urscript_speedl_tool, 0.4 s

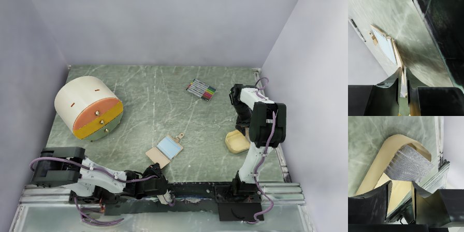R 395 892 457, 53 83 -18, 75 -55 -35, 36. L -38 918 291, 47 68 57, -49 73 -47, 8. Camera 948, 3 85 52, 100 -4 0

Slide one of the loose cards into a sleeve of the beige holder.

speedl(in_tool([0.000, 0.000, 0.000, 0.00, 0.00, 0.00]), a=5) # right
rq_move(150) # right
speedl(in_tool([0.001, 0.041, 0.002, 0.18, 0.01, 0.00]), a=5) # left
rq_move(255) # left
